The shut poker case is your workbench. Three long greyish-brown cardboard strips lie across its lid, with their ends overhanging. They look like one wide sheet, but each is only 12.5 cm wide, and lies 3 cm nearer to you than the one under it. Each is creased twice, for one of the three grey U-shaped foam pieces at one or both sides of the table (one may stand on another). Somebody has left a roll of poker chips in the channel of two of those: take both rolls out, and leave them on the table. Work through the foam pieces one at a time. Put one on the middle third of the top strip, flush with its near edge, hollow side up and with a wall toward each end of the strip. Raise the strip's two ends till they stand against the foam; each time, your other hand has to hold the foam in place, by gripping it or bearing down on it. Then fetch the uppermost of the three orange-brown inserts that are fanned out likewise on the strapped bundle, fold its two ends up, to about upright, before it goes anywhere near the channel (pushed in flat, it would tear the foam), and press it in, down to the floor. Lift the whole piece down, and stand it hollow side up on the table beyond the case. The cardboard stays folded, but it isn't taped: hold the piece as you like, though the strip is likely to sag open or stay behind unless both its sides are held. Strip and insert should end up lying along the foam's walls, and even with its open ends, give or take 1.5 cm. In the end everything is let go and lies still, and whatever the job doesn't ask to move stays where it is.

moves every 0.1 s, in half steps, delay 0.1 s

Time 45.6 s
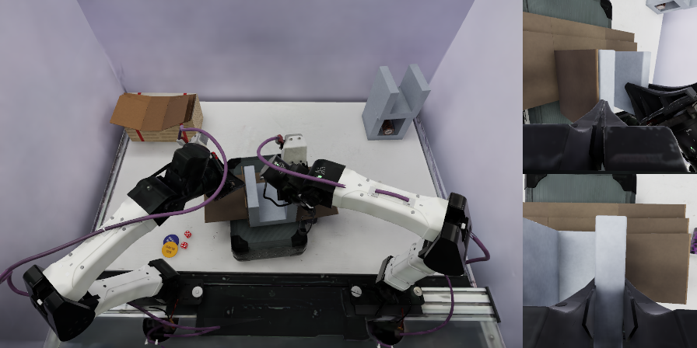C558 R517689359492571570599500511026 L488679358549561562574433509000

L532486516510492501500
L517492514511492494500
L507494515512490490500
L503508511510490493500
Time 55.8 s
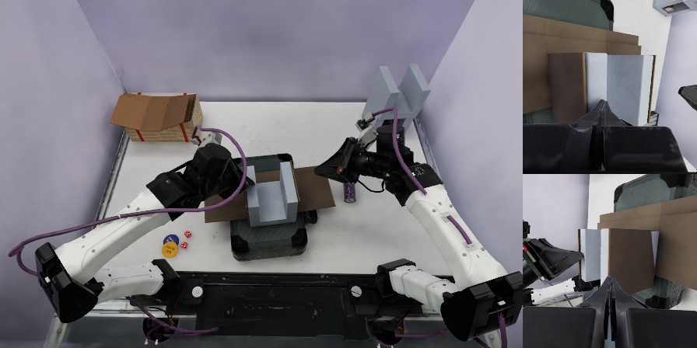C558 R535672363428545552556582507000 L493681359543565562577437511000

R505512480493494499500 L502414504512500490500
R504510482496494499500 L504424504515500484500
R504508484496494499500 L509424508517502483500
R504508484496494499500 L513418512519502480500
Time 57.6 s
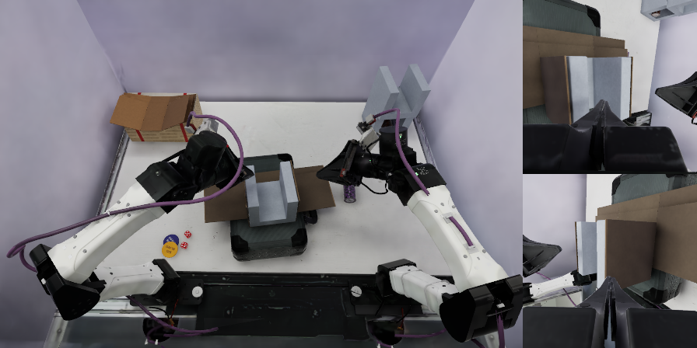C558 R536674361426548548557582506000 L493670360546559566574434508000

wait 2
R463464545499502521518 L462512525522512529514
R427428588498502542518 L425524550545524557507
R397406620497500552535 L396532572562532578508
R383394632500496558520 L379542581570534586500
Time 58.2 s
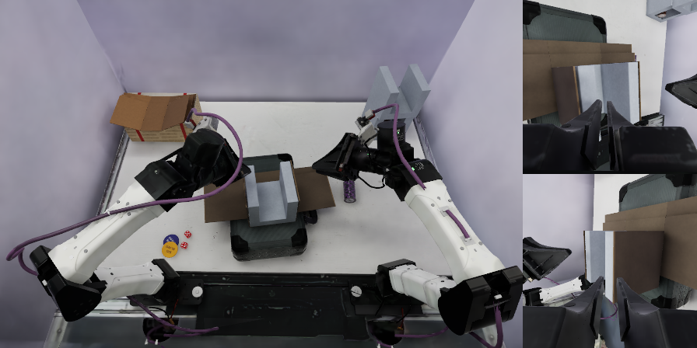C558 R530669370423541549548588502023 L486672365541558571584446495006

R380394623500496558531 L380542577572536590505
R386382615504496559519 L385540578573538591500
R387378613503496558531 L390536575573542594507
R387384613502494557519 L394532574573544594505
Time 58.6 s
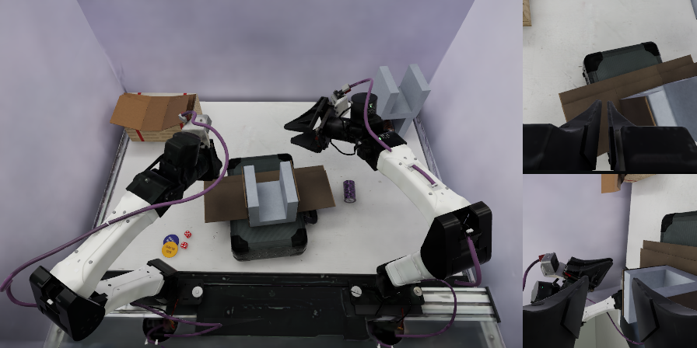C558 R514659391415523548526597500058 L466680377527549583596490475011

R388398612499494554531 L399528572573546594508
R390410608499494551519 L404522572576548594505
R418438572500494535516 L403518573579548597507
R447462538501496520500 L404512572580548598500
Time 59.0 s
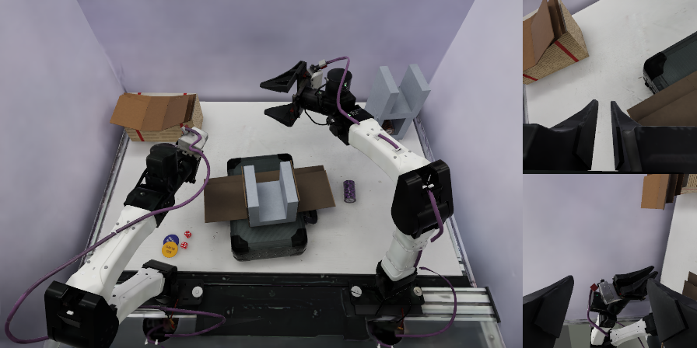C558 R498649409411504545504600498090 L446689386521536591585539465019

R475474506502498510500 L410506569580548598507
R484472496504498507500 L417502567579546597505
R486478495506498506500 L427498560578546596507
R486486495 L434492553577546593500
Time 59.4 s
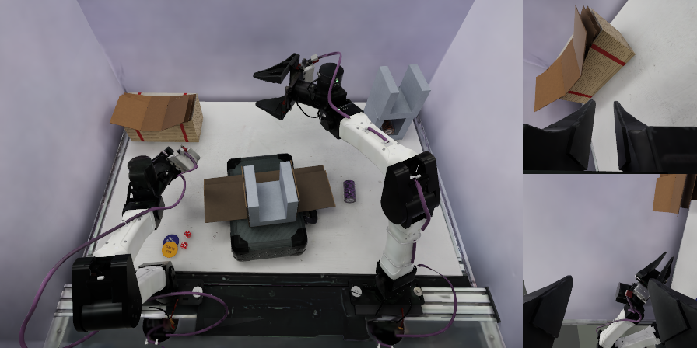C558 R497647411411502545501600498091 L428698397522522595555578469026

R486486495 L433486547579546594507
R486488495 L432484543582546597500
R487490496 L435492548570538583506
R490494499 L438488560560530571500
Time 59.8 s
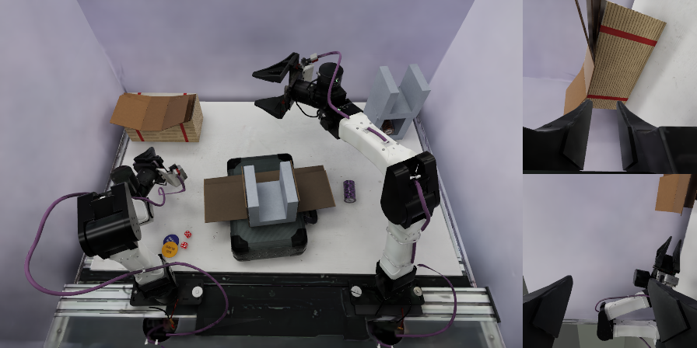C558 R496646410410500544500600499091 L412709406530511595519597483033

R496500502 L467468573545522548500
R500504506 L491468577529516528500
R502504504 L508476549515512514500
R502504504 L512490522506508506500
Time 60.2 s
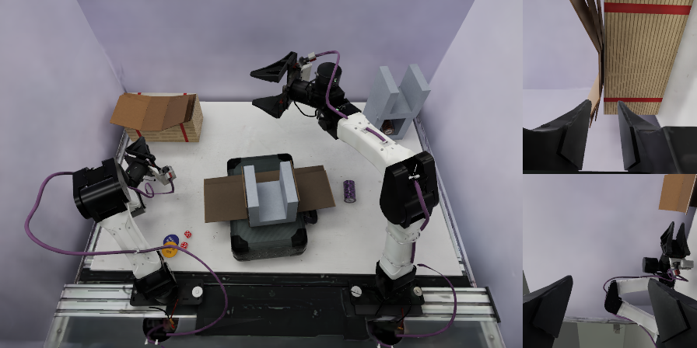C558 R495645410410499543499600500091 L405705418535500594500600500035

R503502503 L516506501500506503500
L513510495497506500500
L511512494
L511510494
L511510494
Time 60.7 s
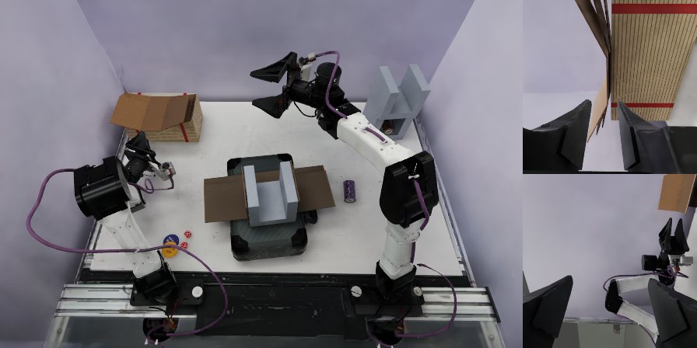C558 R495645410410499543499600500091 L406704419536499593499600501035

L510510495
L507510496
L504508496
L504508496
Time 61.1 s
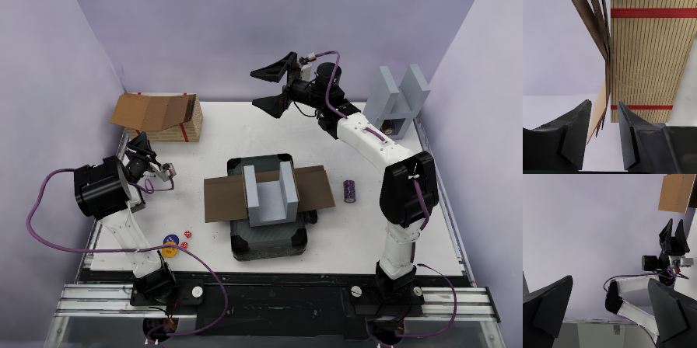C558 R495645410410499544499600500091 L406705419538499593499600501035

L503506497
L501506496
L500504497
hold
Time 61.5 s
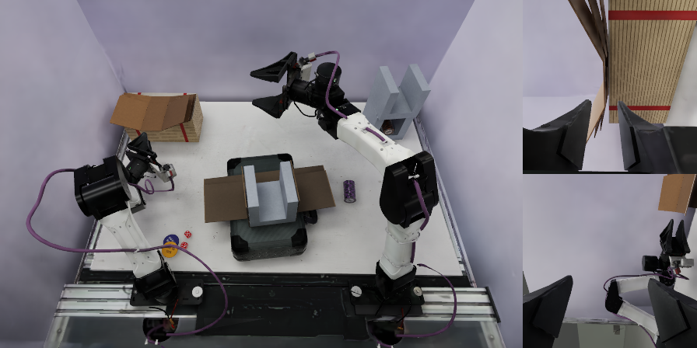C558 R495645410410499544499600500091 L407705419538500593500600500035

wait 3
L500500511501498501500
L501500523503496500500
L501502534
L498498542
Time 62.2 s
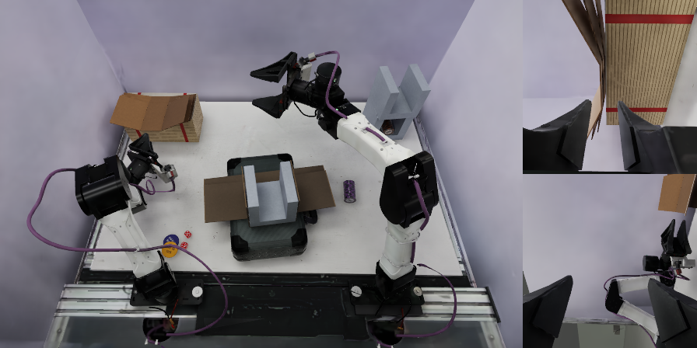C558 R495645410410499544499600500091 L409708419539501592500600498035

L491482550507496501494
L489474550509496503494
L490478537506496503495
L489486526
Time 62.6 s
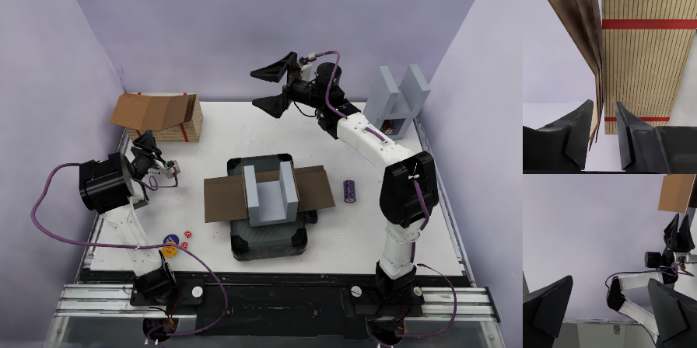C558 R495645410410499544499600500091 L409706425540499592499600501030

L489492514
L488492513
L488488513
L489488514
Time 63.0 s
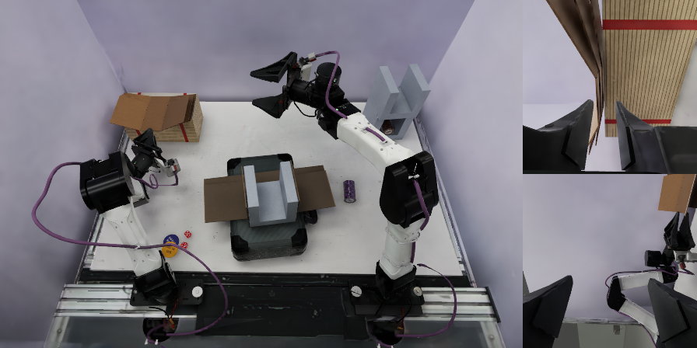C558 R495645410410499544499600500091 L409707425540500592500600500030

L490488513
L492492509
L497498503
hold
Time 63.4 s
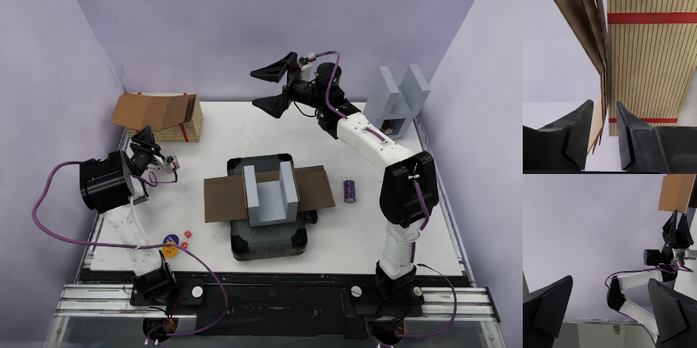C558 R495645410410499544499600500091 L408705427538499593499600502030

hold
L500502500500500500470
L500500500501502499470
L500500500501502499480
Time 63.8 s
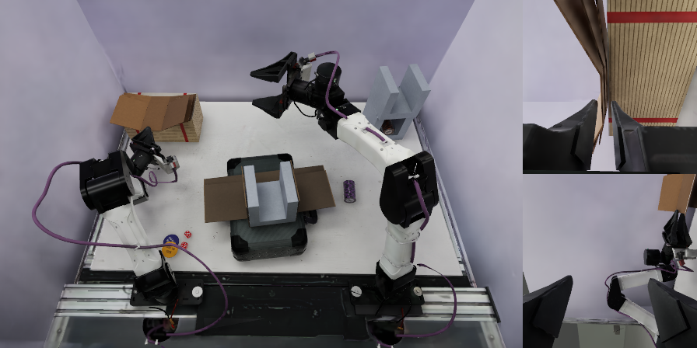C558 R495646410410500544499600500091 L408705427538499593499600502001

hold
hold
hold
hold
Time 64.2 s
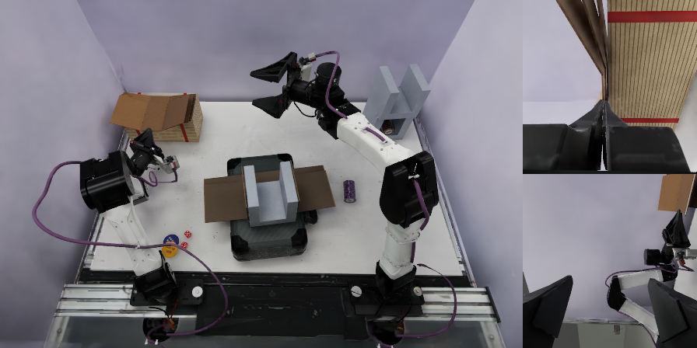C558 R495646410410500544499600500091 L408705427538498593498600502001

hold
hold
hold
hold
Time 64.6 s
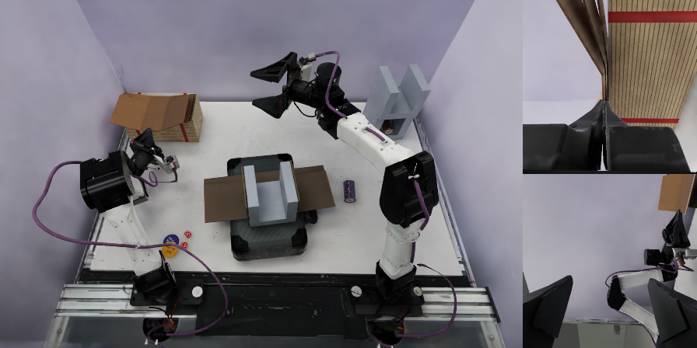C558 R495646410410500544499600500091 L408705427538498593499600502001

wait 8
L504490490493500496499
L505476480487500490499
L517444467482502475499
L531416452478502462499
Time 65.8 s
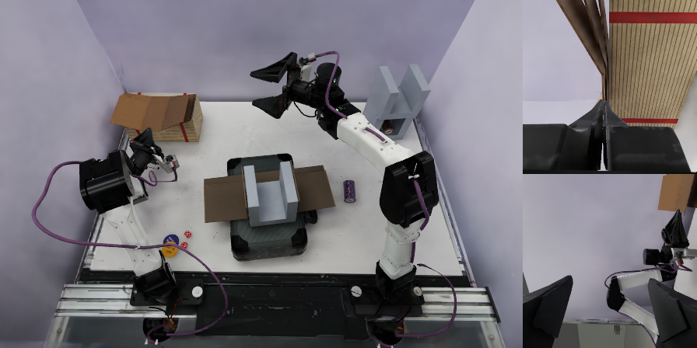C558 R495646410410500544499600500091 L408704426538500593503600498001

L548382441482504452499
L556362438484504447499
L565368443486506437499
L565386449484506430499
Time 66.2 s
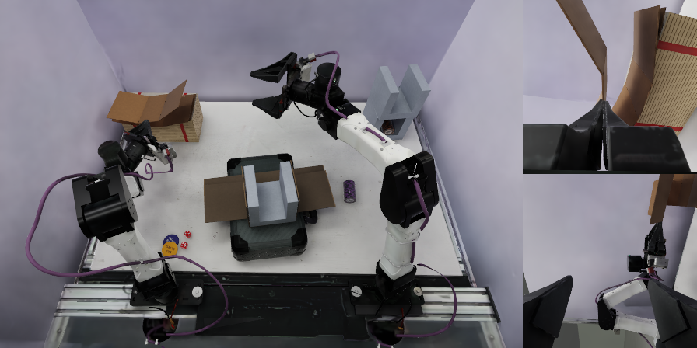C558 R495646410410500544499600500091 L415681419541495591524597495001

L557420460481506418499
L549442472478506410499
L541458481476506400499
L536460485476506395499
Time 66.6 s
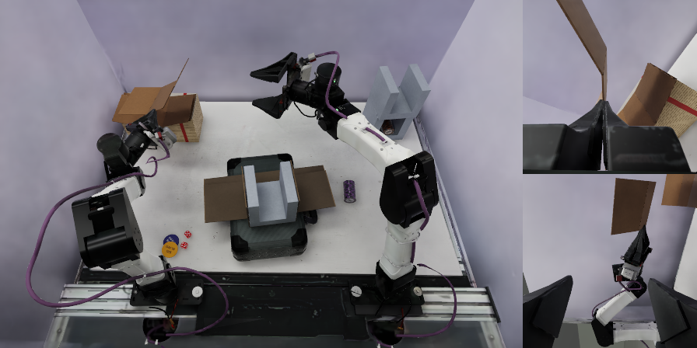C558 R495646410410500544499600500091 L426670415545487588558580482001

L535454483479504392499
L535446483482504392499
R494502506500502500500 L536442482483504390499
R488504510 L533440482484502389499
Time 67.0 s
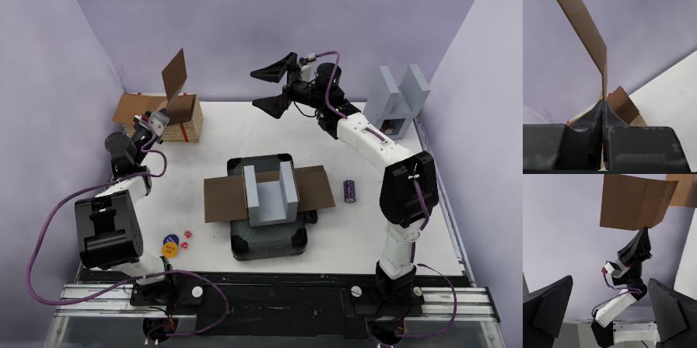C558 R495646410410500544499600499091 L433668415542480589586539468001

R457516525500506500500 L531442482484502389499
R425528536 L531442482486500387499
R394542545497504500500 L528442482486500387499
R378550547 L528444482486500387499
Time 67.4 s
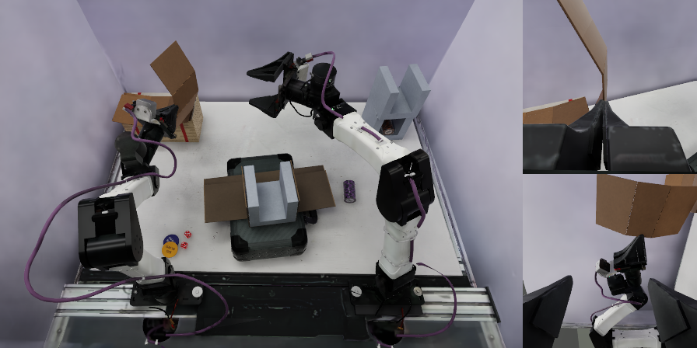C558 R488648413411500545500600499091 L441664415534474590591487462001

R387544541500500500500 L532442478489502398499
R398532538501500501500 L536442476490506408499
R434512526 L521454478497502436499
R462502517 L501466482500496462499
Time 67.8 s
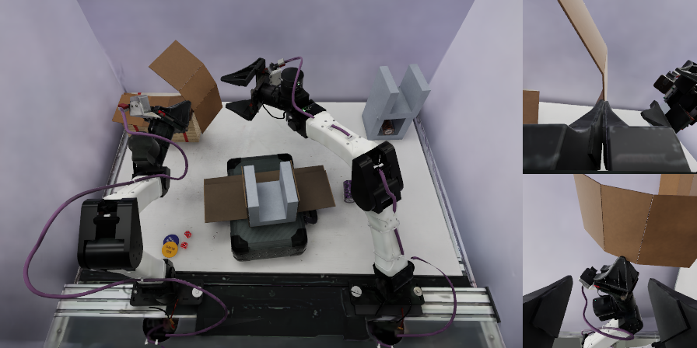C558 R472656418410501544500600498091 L450659414527469591574446460001

R483498506 L484474485502490480499
R490492507 L480478486507488490499
R489492506 L483478486507490496499
R489492506 L484480485508490497499
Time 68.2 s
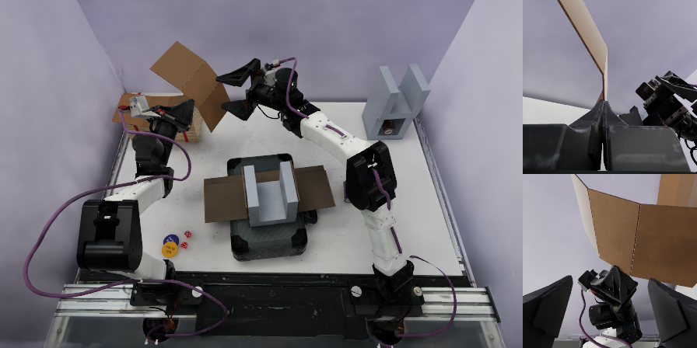C558 R471656419410501544500600498091 L450659414524469592569439461001

R490494505 L487480485508492500499
R490504502 L491484489507494501499
R492512500 L496488496506498500499
R493510499 L499496499
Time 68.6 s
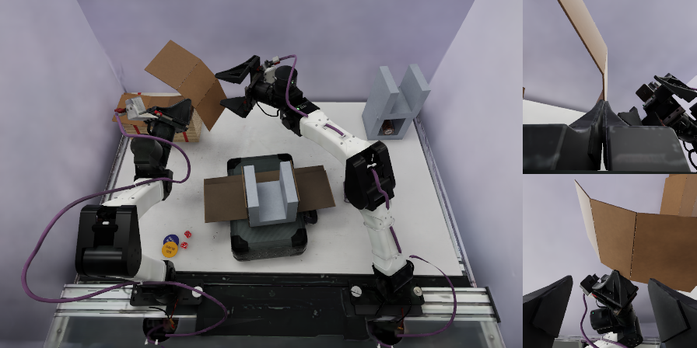C558 R471655420411500545500600499091 L449656412521466592570439462001

R497502497
R501496499 L501504501
R503494500 L501506501
R503494500 L503506503
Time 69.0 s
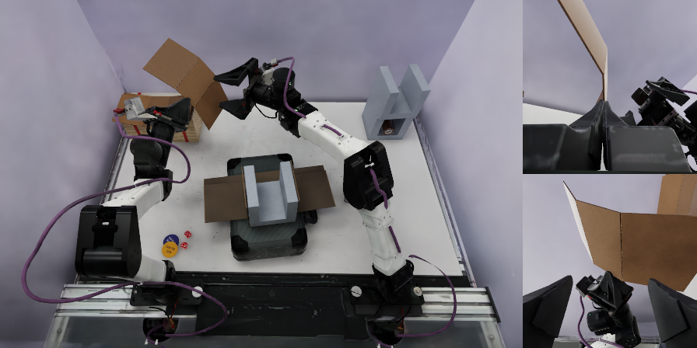C558 R470656419410501545500600498091 L449655412521465591570440461001

R501494499 L502508504
R501494499 L502508504
R503494500 L502508504
R503494500 L502506504
R501494499 L500506503
R501494499
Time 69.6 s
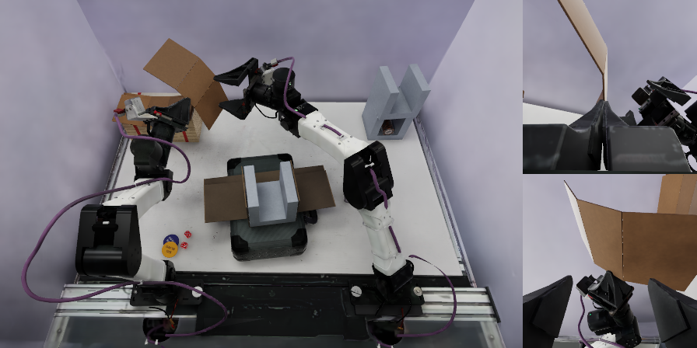C558 R470656419410501545500600498091 L449656412521466592570440461001

R501494499
R501494499
R501494499 L521500495499504501499
R501494499 L542500490499510501499
R501494499 L563500486499516501499
R503494500 L575500482499520501499
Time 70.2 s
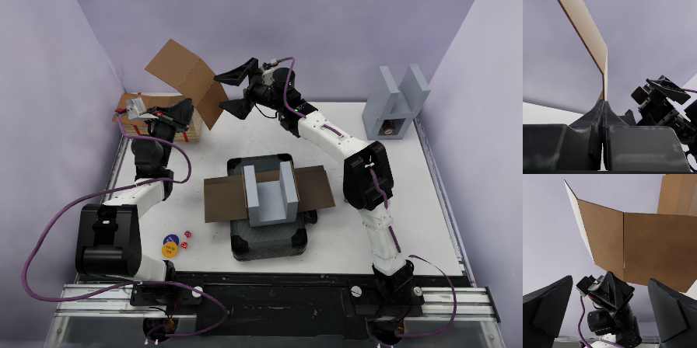C558 R470656419410501545500600498091 L452656411524466591568440459001

R501496499 L576502481499520501499
R501496499 L573502481500518500499
R503496500 L552502486500514500499
R501496499 L532502492500508500499
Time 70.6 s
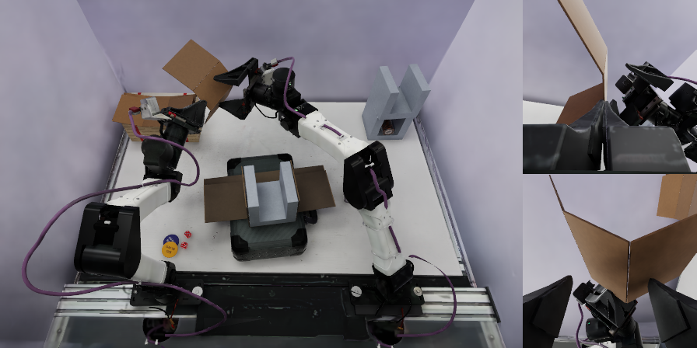C558 R470656419410501545500600498091 L463656409532466588564440453001

R501496499 L513500495
R501496499 L508500497
R501496499 L506500497
R501496499 L506500497
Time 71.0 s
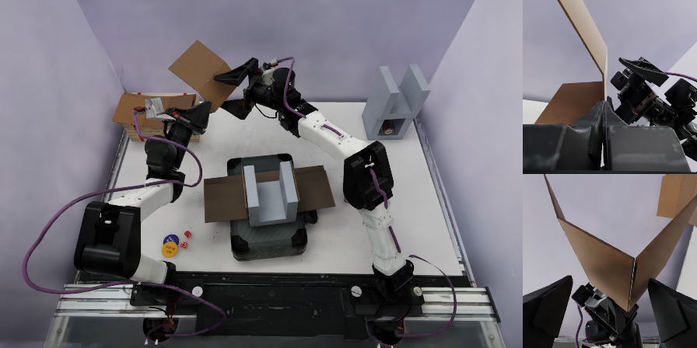C558 R470656419411501545500600498091 L463656409533466588564439453001

R501496499 L506500497
R501496499 L506500497
R501496499 L506500497
L504500498
R501496499
hold
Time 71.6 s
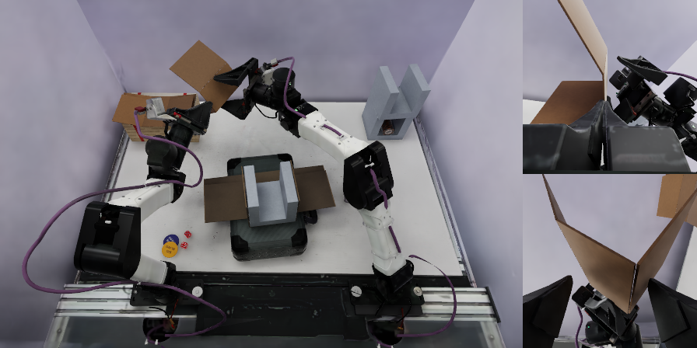C558 R470656419411501545500600498091 L464656409533466588564440452001

hold
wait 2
L490504505509488528499
L483508509518476553499
R500494500 L476510513528466576499
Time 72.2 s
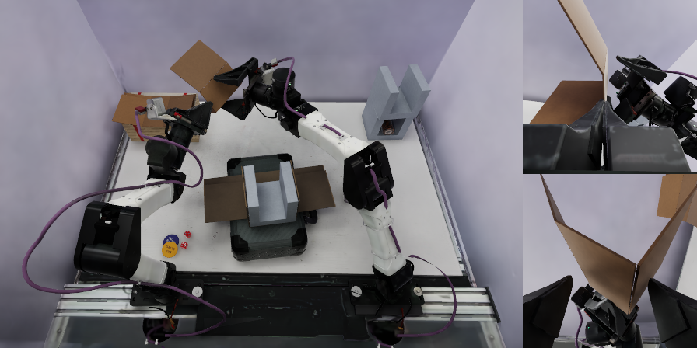C558 R470656419411501545500600498091 L464657409534466588569446452001

R500490500 L471510514532462588499
R500482500 L468506514534458595499
R500472500 L466504512535458599499
R500470500 L466500512537456601499
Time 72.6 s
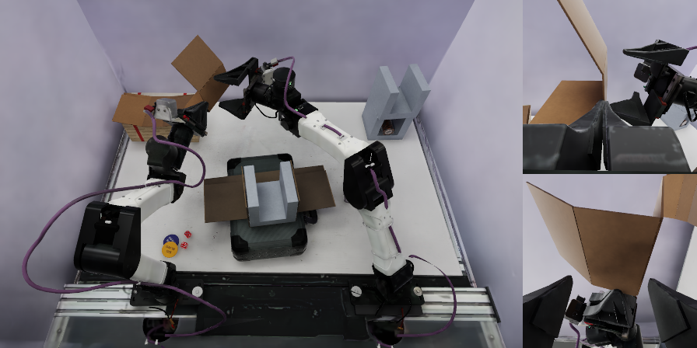C558 R470655419411500545500600499091 L460658411533466588591486460001

R500478500 L466496509537458601499
R500494500 L479492505538460602499
L492488500538462602499
L508486494535470591499
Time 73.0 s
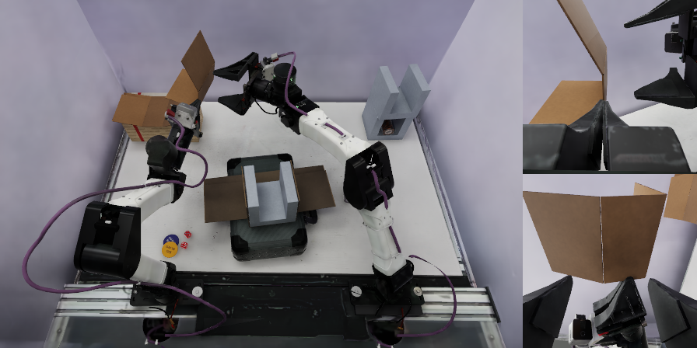C558 R470652419411499545499600500091 L457657412533465588592534479001

L518486492533476581499
L524490489524488556499
L531494488517496535499
L538496486508504518499
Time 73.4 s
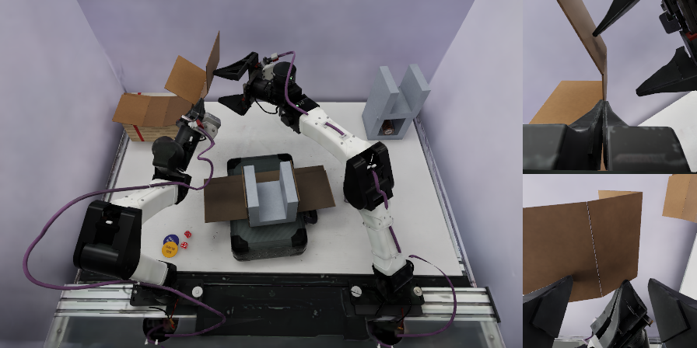C558 R470652419411500545500600499091 L462655410538465586577563491001

L543496486505508510499
L532496489503506506499
L515496495
L504496498
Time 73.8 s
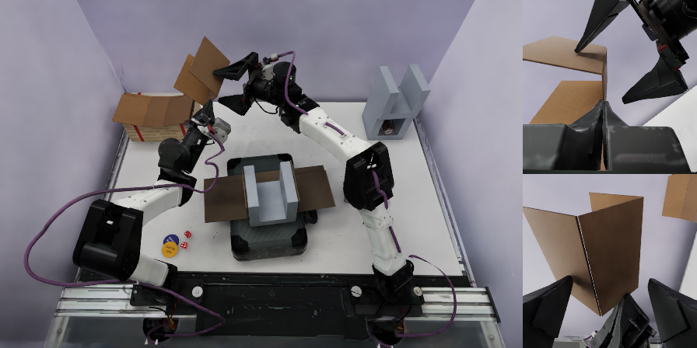C558 R470652419411501545500600498091 L467655408543465583575566489001

hold
hold
hold
hold
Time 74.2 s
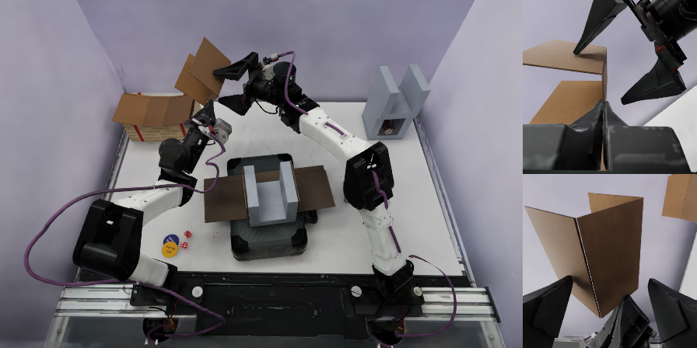C558 R470652419411501545500600498091 L467655408543465583574566489001

L511498497500504500499
L522496494500506500499
L521498492500506500499
L515498495
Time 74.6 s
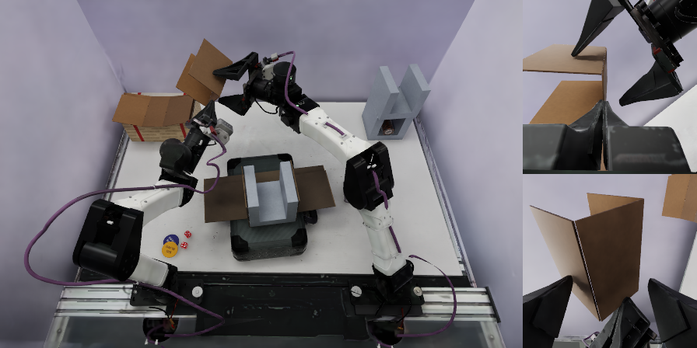C558 R470652419411501545500600498091 L470655408545465582574566488001

L504496498
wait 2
R517494491503498500500 L490496505
R533488479504496501500 L482496508500496500499
R563492466504496498500 L472500512499492501499
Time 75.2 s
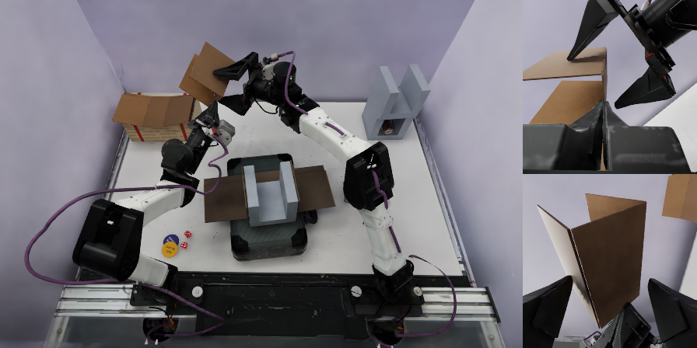C558 R470652419410500544500600499091 L470655407545465582574566487001

R585494454503496494500 L465502517497490503499
R607506439505500480490 L458518510493480519499
R614522426508504466490 L458532498488474530499
R608546401510504449474 L480536445487470557499
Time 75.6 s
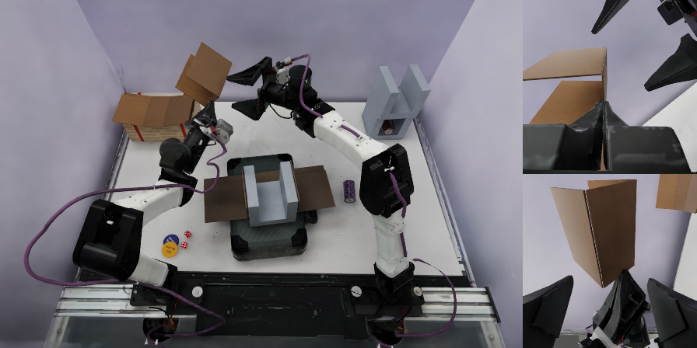C558 R485652412411506545506600498082 L467657409543469585570570490001

R600568386508506436481 L496538397487466578499
R596588379508506428468 L519540355486466597499
R596604379504508424481 L528546342486466608499
R595614386499508422471 L517566357482460609499
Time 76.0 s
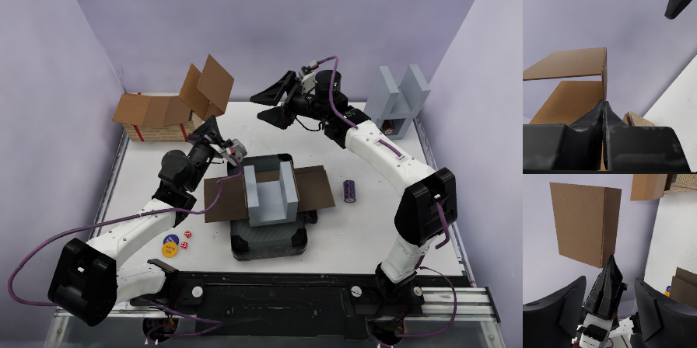C558 R500652394416523550530595506046 L474654387544481588545589497001

R590620387496508422484 L505588373478454611499
R589618389495508424472 L497592384476450604499
R592614389495510424482 L491572384483446594499
R578604400498508435474 L499538394494448577499
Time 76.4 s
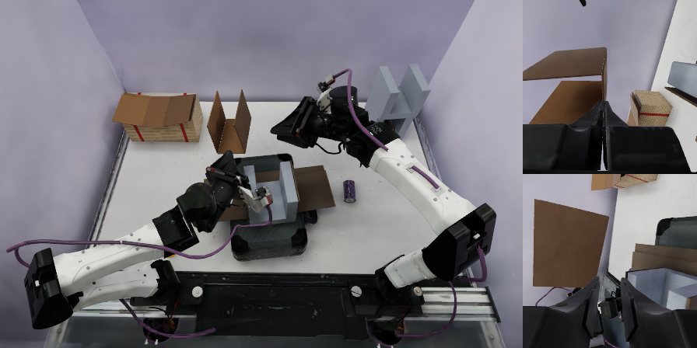C558 R511659377428543555556582508014 L485666364541509591500599490001

R567594412501508443486 L507512405503450558499
R535600440499504460493 L532508426505460535499
R509604462496502475500 L552512442505470515499
R498604482492500482500 L557514457506480503499
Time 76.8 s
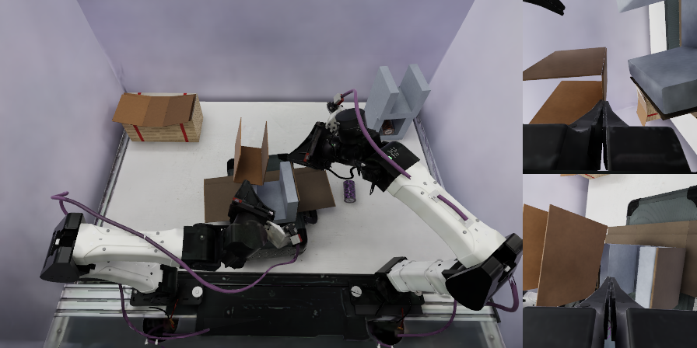C558 R517665364437552557568572511000 L496670348529519594474596489001

R496596493493500485500 L556514467504486496499
R499574499495500490500 L533516482504488493499
R500566500497502492500 L517516491504490490499
R501558499497500492500 L497520500506488494499
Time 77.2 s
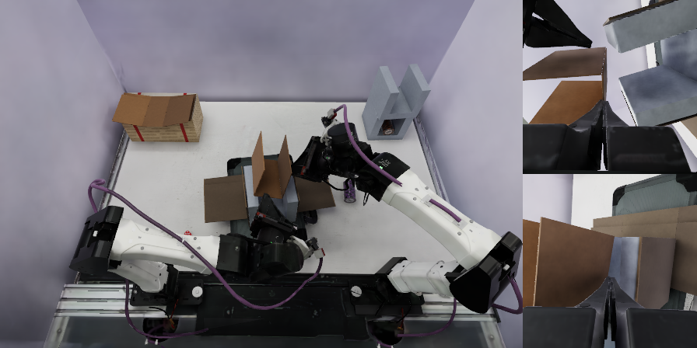C558 R516675363438556556571570509000 L506675344528520594472595488001

R503546497497500492500 L489526503506488497499
R503534497498500493500 L486524503506490500499
R503532497498500493500 L485520505507490501499
R504534496497500492500 L485508505507490498499
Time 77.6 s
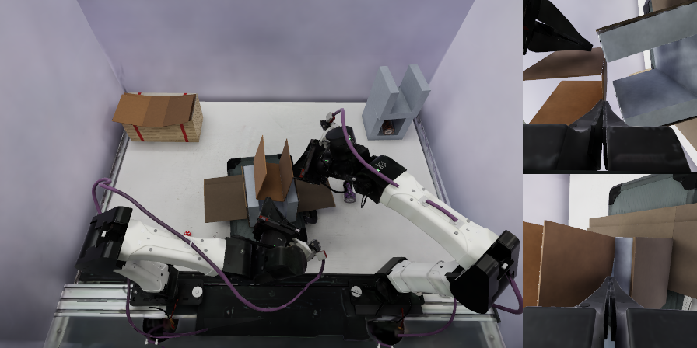C558 R516676364439556556571570509000 L506679344527520594473595487001

R504536496497500492500 L486500503506490497499
R504536496494500492500 L486500503506490500499
R504532496496500493500 L485500505507492501499
R503520497497500494500 L486500503506492503499
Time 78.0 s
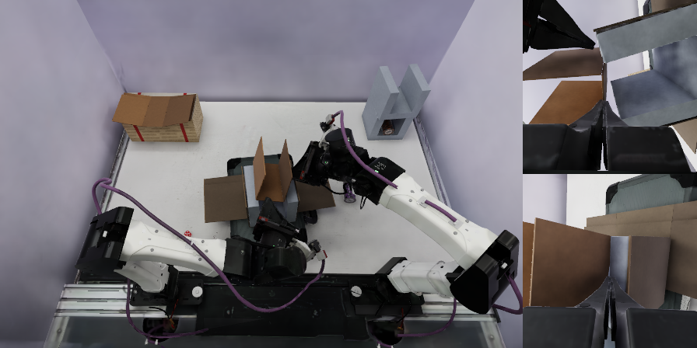C558 R517679363440557555572569508000 L506679344526519595475596488001

R501514499 L489500503504494501499
R501512499 L493498502
R501510499 L496500502
R501510499
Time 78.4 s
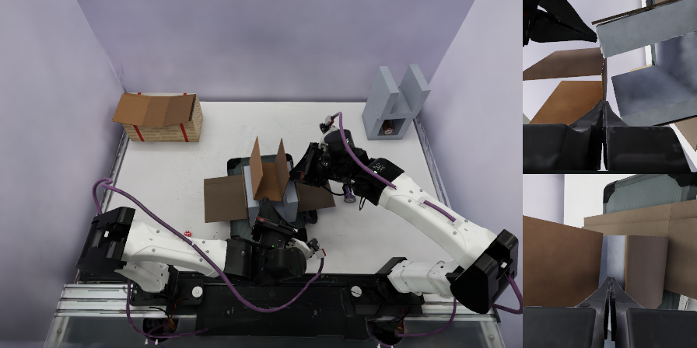C558 R517679363440558556573568508000 L504678344523517596475596489001

R501508499
R501508499
R501508499
R501508499
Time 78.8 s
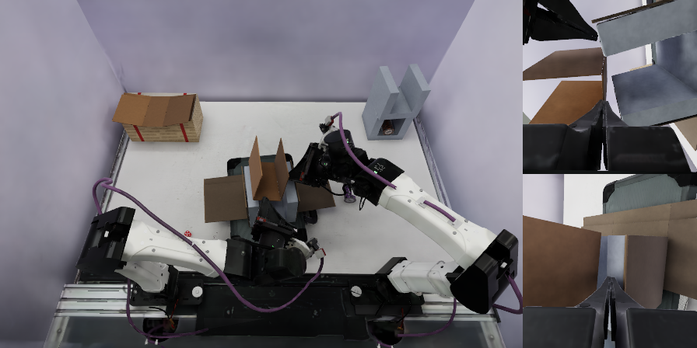C558 R517680363440558556573568508000 L504678344523517596475596489001

R501508499
R501506499
R501506499
R501506499
R501506499
R501504499
R501504499
R500504497
R501504499
R501504499
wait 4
L517502500
L530504498501502499499
L532506498
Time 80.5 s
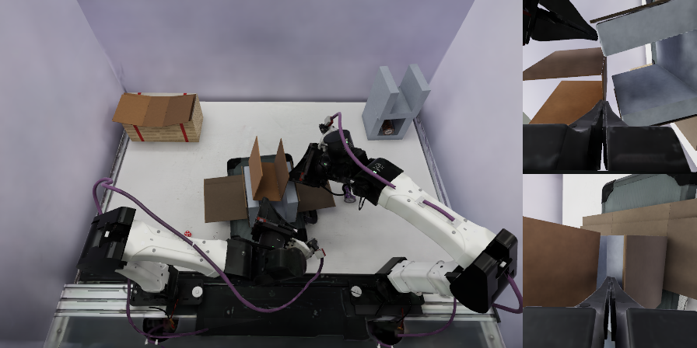C558 R517680363440558555573568508000 L505680344523517596473596490001

L530498498500502494499
L523490499500500489499
L517490500500500489499
L517502500498500484499
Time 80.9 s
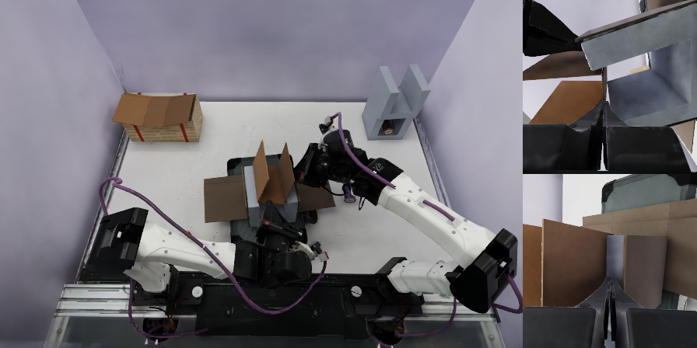C558 R517680363440558555573568508000 L507683344523517596471595490001

L517512500500500483499
L514526500499500477499
L510540498501500476499
L504550498503498465499
